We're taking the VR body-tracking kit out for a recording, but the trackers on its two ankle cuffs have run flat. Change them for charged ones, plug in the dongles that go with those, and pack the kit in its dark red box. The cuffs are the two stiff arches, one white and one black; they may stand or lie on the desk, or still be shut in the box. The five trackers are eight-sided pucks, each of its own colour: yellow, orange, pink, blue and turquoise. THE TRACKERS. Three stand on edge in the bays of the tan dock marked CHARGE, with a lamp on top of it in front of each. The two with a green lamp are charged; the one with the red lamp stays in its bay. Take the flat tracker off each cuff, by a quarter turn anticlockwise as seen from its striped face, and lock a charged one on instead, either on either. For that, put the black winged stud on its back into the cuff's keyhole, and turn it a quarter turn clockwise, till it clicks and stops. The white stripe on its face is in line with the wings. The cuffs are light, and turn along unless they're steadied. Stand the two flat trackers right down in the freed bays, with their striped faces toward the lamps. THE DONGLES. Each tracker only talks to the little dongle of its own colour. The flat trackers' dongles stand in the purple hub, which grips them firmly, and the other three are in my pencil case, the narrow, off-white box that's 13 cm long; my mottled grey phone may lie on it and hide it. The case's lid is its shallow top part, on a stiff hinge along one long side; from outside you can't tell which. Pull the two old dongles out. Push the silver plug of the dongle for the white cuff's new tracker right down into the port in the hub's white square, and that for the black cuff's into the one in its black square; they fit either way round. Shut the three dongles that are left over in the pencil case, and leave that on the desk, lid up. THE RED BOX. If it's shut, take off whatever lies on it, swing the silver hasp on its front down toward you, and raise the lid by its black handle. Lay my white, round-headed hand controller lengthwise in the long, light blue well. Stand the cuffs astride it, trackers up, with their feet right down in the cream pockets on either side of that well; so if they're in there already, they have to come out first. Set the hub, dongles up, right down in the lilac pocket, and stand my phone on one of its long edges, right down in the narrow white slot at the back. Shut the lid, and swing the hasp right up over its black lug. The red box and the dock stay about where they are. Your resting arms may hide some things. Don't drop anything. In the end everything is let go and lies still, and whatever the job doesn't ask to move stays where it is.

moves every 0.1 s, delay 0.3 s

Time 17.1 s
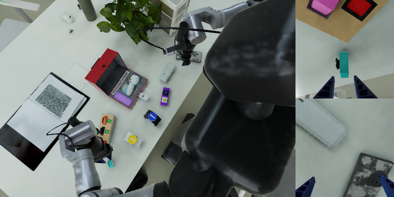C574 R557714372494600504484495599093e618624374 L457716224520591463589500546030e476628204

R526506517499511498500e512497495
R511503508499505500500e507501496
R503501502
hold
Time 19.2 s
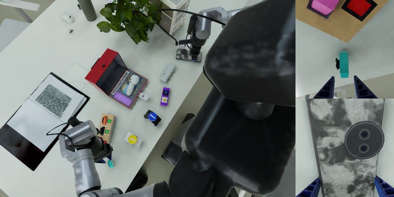C574 R577730385500600500514500599075e627624370 L457716224520591463589500546030e476628204

R499491499 L505495511502501499500
R499481499501499500490 L510490522503503499500
R484472491508489506490 L519481540507505498500
R470470478514481512490 L526476552509506497500
R460468465516475515490 L527474557510507497500e491486517
R457467462518472515490 L528474556510508497500e490484521
R455470459519471516490 L525473554509508498500
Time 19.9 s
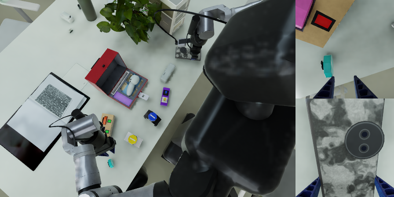C574 R570720381491599511502489599075e629620370 L464710239520593470591493541030e474626207

R455473457518471517490 L528474556510507497500
R457475456518472516490 L527473556510507496500
R457476457519472516490 L527473555510507496500e496486532
R458479457519472516490 L527473556510506497500e497482534
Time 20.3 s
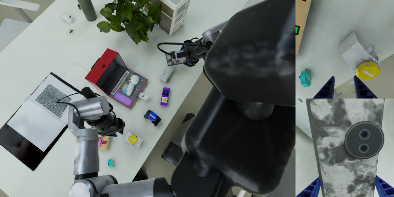C574 R553708369463589528472461587075e633622367 L474700260522596480594485532030e472623215

R458480458519472516490 L526474555509507498500
R459484460519472515490 L527474555509507497500
R458486461520472515490 L527474556510506497500
R461489466519474514490 L527474556510506497500e507484537
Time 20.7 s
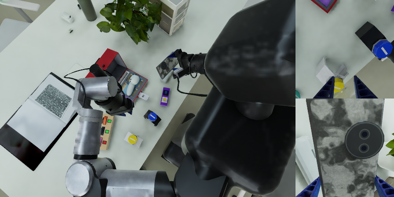C574 R534697352430565529455428554075e636632358 L485689283525596492595477520030e471618228

R464492469517476513490 L527473556510506497500e510482538
R475496480512484509490e493513493 L524475553509505498500
R484498489507491506490e496510494 L525478550508505497500
R493499497504496503490 L518494533505503498500
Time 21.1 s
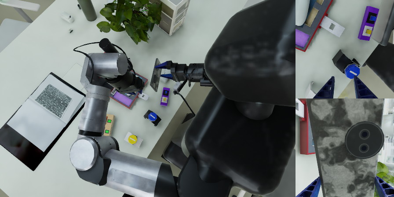C574 R514690334408538508463408508075e635639354 L498677310530595505595470505030e474614245

R498500500 L512510517503501499500
L505511505
L503505501
L500501500
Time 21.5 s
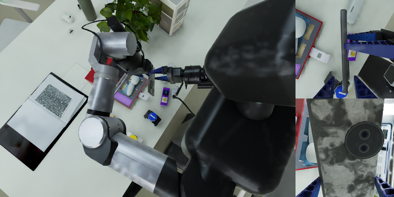C574 R511690331406533502467406500075e633642353 L505673324533594511595467498030e478612255

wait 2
L502507500
L505513499500500499500
L508518499
L508520501
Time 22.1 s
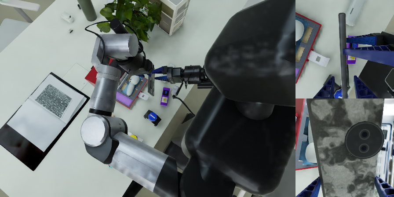C574 R511690331406533502467406499075e633642353 L506675325533594511594467498030e479613255

L507516501
L505512500
L502507500500500500471
L501503500500500499471
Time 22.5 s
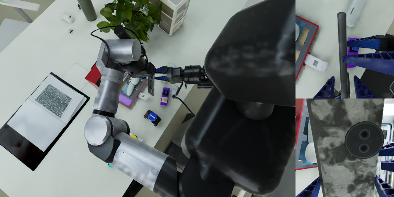C574 R511690331406533502467406499075e633642353 L509682325534593511594466498030e480617255

L500500501500500500484
L501500501500500500490
L501500500500500500490
L501500500500500500490
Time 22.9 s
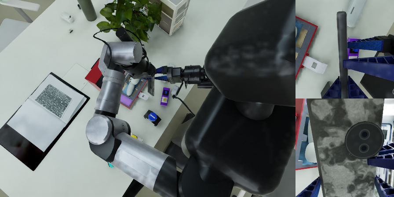C574 R511690331406533502467406499075e633642353 L509684325534593511594466497011e480618255

R500500500500500500519
R500500500500500500519
R500500500499500500515
hold
hold
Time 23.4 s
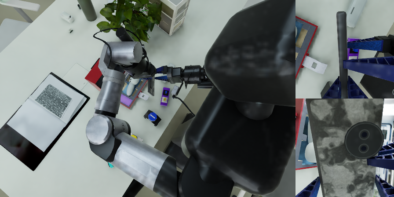C574 R511690331406533502467405499084e633642353 L510684325534593511594466498011e480618256

hold
R509498500
R518495500
R519495499 L486500503501504504490
R516496499 L473500505502508508490
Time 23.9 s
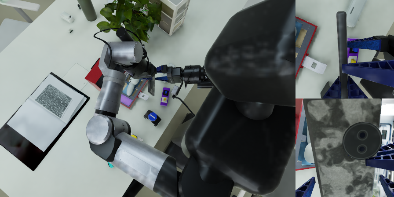C574 R511689331405532502468405499093e634642353 L510684325534593511594466497011e480618256

R508498499 L454506509503514515490
R503500499 L441513511504518520490
L437521512505518520490
L439526511505518519490
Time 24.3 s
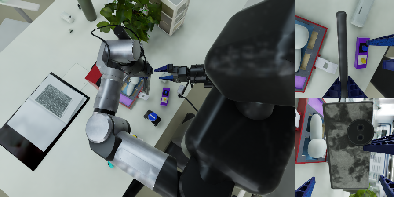C574 R518687331406533502467406499093e638637353 L499685327524597511596478483011e481616257

L446532509504515517490
L452536508503513515490
L471532503501508509490
L486526499500503504490
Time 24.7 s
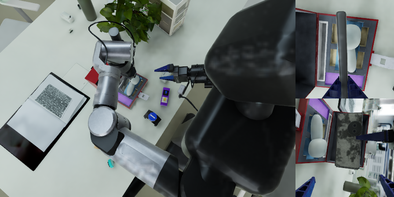C574 R518687331406533502467405500093e639637353 L474695332499599515590508458011e482616260

L496514500
L498505499
hold
hold
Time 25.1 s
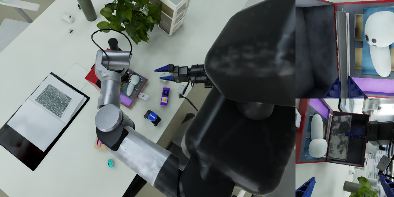C574 R518687331406533502467406500093e639637353 L466706333492598517586516451011e485620261

hold
L499502500
L498505500
L499508500
L499509499
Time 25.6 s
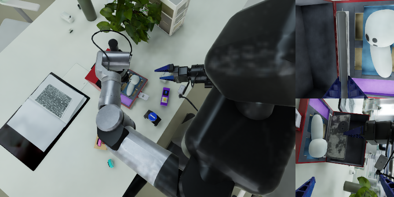C574 R518687331406533502467406500093e639637353 L466706333491598517585516451011e485621261

L499509499
L499509499
L500509499
L500500500
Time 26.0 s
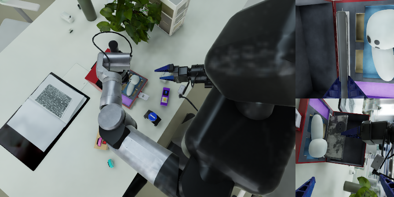C574 R518687331406533502467406500093e639637353 L465709333491598517585516451011e486622262

L500500500
hold
hold
L500501500
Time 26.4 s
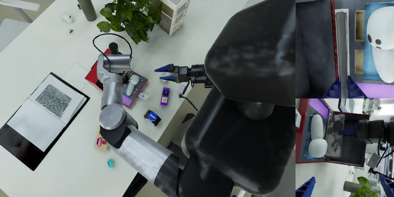C574 R518687331406533502467406500093e639637353 L465711332491598517585516451011e487623262

L500502500
L500503501
L500503501
L500503500
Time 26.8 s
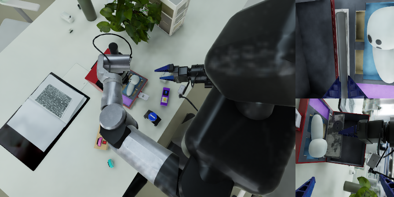C574 R518687331406533502467406500093e639637353 L465712332491598517585516451011e487623262

L500503500
L500504500
L500504499
L499503499
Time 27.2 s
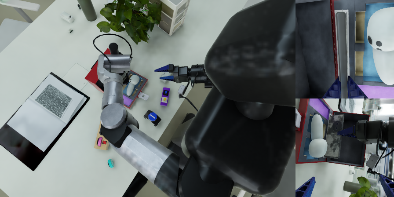C574 R518687331406533502467406500093e639637353 L465712333491598517585516450011e487623263

L499502499
L500500500
hold
hold
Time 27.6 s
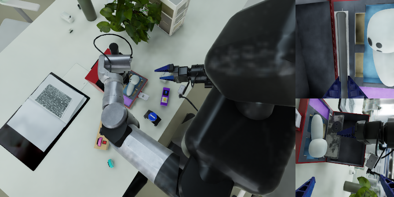C574 R518687331406533502467406500093e639637353 L465713333491598517585516450011e488623263

hold
L500500500500500500514
L500500500500500500510
L500500500500500500507
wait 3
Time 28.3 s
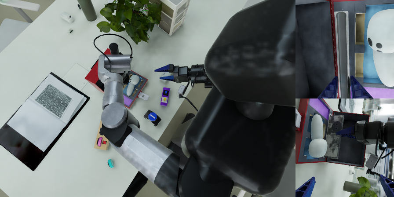C574 R518687331406533502467406500093e639637353 L465713333491598517585516450021e487623262

L501490497
L502479496
L508475488504485496540
L517475481509469491540
L521480474510463489530
L525482474511461488511
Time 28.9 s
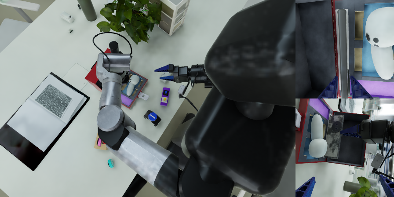C574 R518687331406533502467406500093e639637353 L466707332491598518588516456027e484621259

L525485473511460487500
L525487473511459486500e494520452
L524491472512459485500e501525451
L525494472512460483500
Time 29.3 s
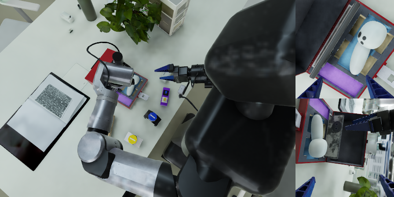C574 R518687331406533502467406500093e639637353 L473699322493595529599503516064e475622240

L524496472511461481500
L524497472512461480500
L523499472512461479500
L524499472511462478500e531528449
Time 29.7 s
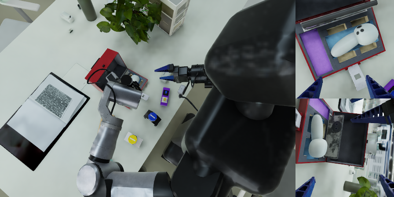C574 R518687331406533502467406500093e639637353 L483695311492591541568475569064e475630220

L523499472511462476500e538527448
L523499471512462475500
L522500471512463474500
L524502471511464472500
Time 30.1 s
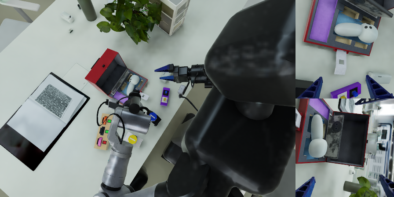C574 R518687331406533502467406500093e639637353 L493694299492584554497446584064e488641197

L522506470511465471500
L523508471511465470500e578499456
L522513470510466469500e581492464
L521515470511466468500
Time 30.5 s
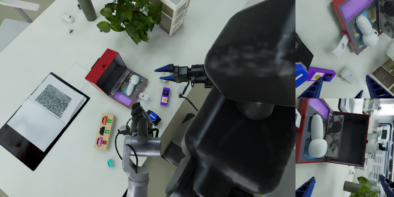C574 R518687331406533502467406500093e639637353 L502695288492576565435447554064e511645177

L518517471509469470500
L517517473508473473500
L512512481506482481500
L508509487503489488500
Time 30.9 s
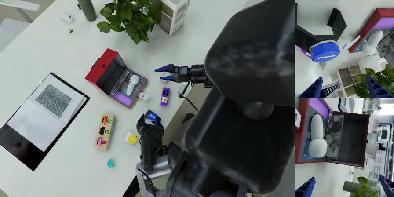C574 R518687331406533502467406500093e639637353 L511699277491567573402480507064e538640164

L504504494501495495500e510496499
L502503497e507500501
hold
hold
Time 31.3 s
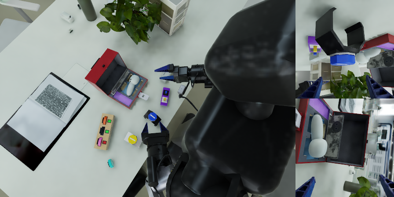C574 R518687331406533502467406500093e639637353 L514703272490564576401499488064e547635161

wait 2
L500504506
L499508512
L498511516
L499513516
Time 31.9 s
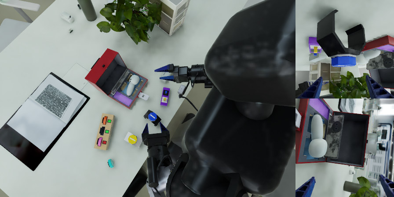C574 R518687331406533502467406500093e639637353 L515703272490564576401500487064e549635162

L499511514
L499508511
L500504505500500499460
L500501502500500499460
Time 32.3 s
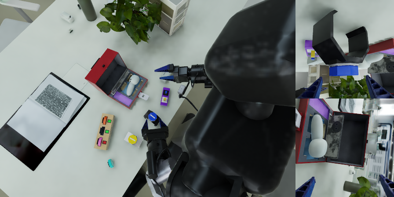C574 R518687331406533502467406500093e639637353 L514708279490564576401500487064e550643167

L500500501500500500460
L500500500500500500460
L500500500500500500460
L500500500500500500460
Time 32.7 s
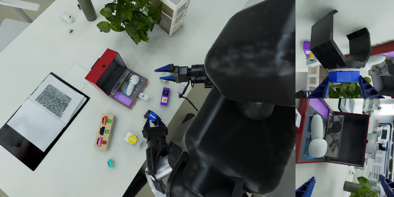C574 R518687331406533502467406500093e639637353 L514709280490564576401500487044e550645169

R500500504496501494471 L500491500
R500500507492501488471 L500481501
R498495512486500481483 L498467516504513505490
R499496516481500474500 L497459531507524509490
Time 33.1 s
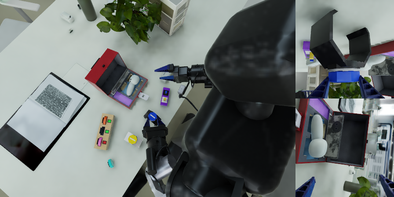C574 R519689332407538502463407503081e637634356 L514709280490565576401501487044e547645169

R499494520479500469500e447428558 L493461542509532513490e412509514
R500493522476500464500e443419548 L495465546510537514490
R500494524475501462500e444424537 L492475546510538515490
R499492527473503460500e445435528 L492482547510538515490
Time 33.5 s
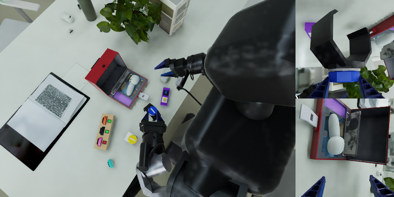C574 R519689336419558494442421518064e628624369 L514696288504559580401493510043e533646170

R493493521477504469500e452456519 L491491546509537514490
R486492513480505477500e459474514 L491494548510537514490
R483488507485504486500e469483509 L491504544508533512490
R485488504491502493500e481490505 L492512540507530511490
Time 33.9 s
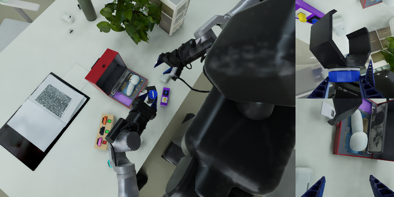C574 R520694341441579482421446528064e615610379 L512687307539552576426469559043e499647189

R491494504 L494513527504520507490
L495508518502511504490
L498505507501505502490
L500500503
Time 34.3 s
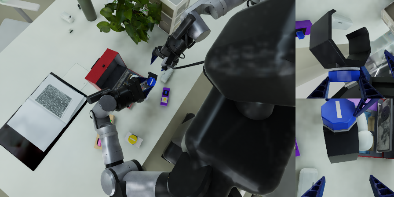C574 R516691343453584472414465538064e606604381 L509689325563553557470449581043e486647222

hold
hold
hold
R495509497
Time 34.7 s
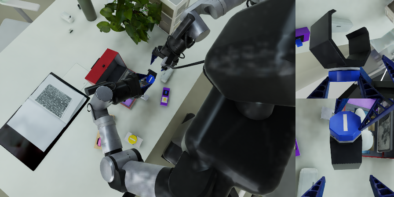C574 R516692343453584472414465538064e606605381 L509690326564554554474448582043e486646230

R491518495
R490521494499500499500
R491521495
R495512498500500500460
R500504499500500500460
R501501500500500500460
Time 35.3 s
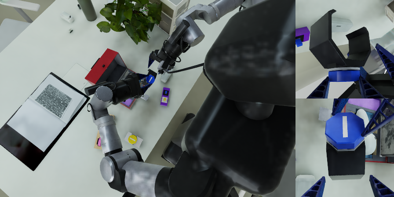C574 R513698341454584471414465537064e602610381 L509690326564554554474448582043e486646230

R500501500500500500460
R500501500500500500460
R501501500500500500460
R503502499496505500490 L500500500497498495490
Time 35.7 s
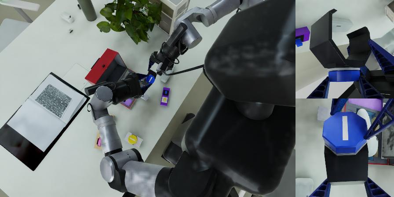C574 R512700341454584471414465537048e601613381 L509690326565554554474448582043e486646230

R505504497492509499490 L500500500494495491490
R507504495489513498490 L499499501491491488490
R508505494488516498490 L499499501490490486490
R510505491486519496490 L500500501487489484490
